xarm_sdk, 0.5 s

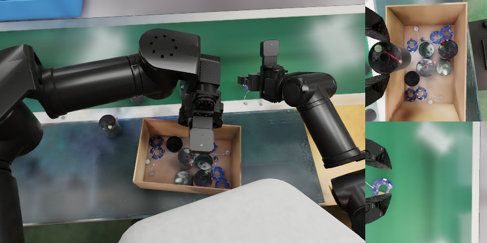R 636 -257 58, 60 0 -80, 0 -100 0, 44. L 395 -35 213, 0 0 -100, 16 99 0, 59. Camera 148 28 861, 38 -2 -93, -7 -100 0
right.set_servo_cartesian([635.6, -257.3, 57.6, -179.8, -37.2, -0.3])
right.set_gripper_position(401)
left.set_servo_cartesian([394.9, -35.4, 213.5, -179.8, 0.3, 171.1])
left.set_gripper_position(541)

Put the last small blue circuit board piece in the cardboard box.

right.set_servo_cartesian([634.7, -256.3, 45.6, -180.1, -37.2, -0.2])
right.set_gripper_position(256)
left.set_servo_cartesian([393.4, -35.2, 178.8, -180.0, 0.0, 171.1])
left.set_gripper_position(473)
